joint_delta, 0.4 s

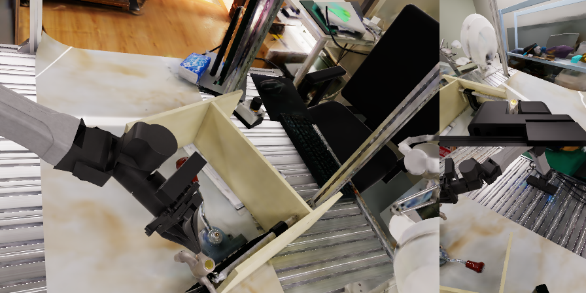R joints -18 126 104 5 28 13, 578 -258 192, 66 -70 -26, -74 -67 -8, 0. Camera 325 -509 765, 45 57 -68, 89 -30 34

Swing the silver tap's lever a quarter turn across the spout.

R497505506492495501500
